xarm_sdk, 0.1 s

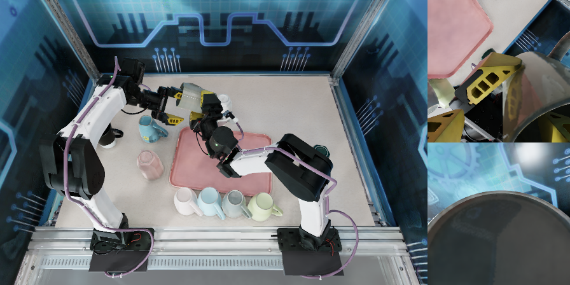R 390 53 247, 92 32 21, 7 41 -91, 79. L 362 103 238, 7 -87 -49, 66 -33 68, 60. Camera -115 0 850, 50 1 -87, 0 -100 -1
right.set_servo_cartesian([390.0, 52.6, 247.2, -77.0, 21.0, -66.3])
right.set_gripper_position(720)
left.set_servo_cartesian([361.9, 103.3, 237.9, 125.9, 33.1, 26.2])
left.set_gripper_position(552)

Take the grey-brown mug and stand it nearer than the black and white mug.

right.set_servo_cartesian([389.8, 52.5, 247.4, -77.0, 21.0, -66.3])
right.set_gripper_position(511)
left.set_servo_cartesian([364.5, 105.1, 244.0, 125.9, 30.9, 27.6])
